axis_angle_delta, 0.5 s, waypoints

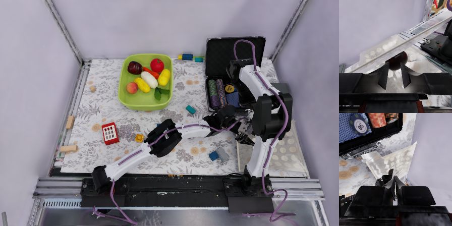R 317 -353 144, -4 -59 -81, -6 -81 59, 2. L 190 -363 76, -52 -85 -4, -83 52 -22, 38. Camera -182 6 950, 51 2 -86, 1 -100 -2

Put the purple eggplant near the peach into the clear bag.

right position: -0.1 0.8 -0.2; rotation: 0.65 0.37 0.67 1.5; gripper: 0.0
left position: 1.9 3.5 -3.3; rotation: 0.82 0.57 -0.01 5.7; gripper: 4.0
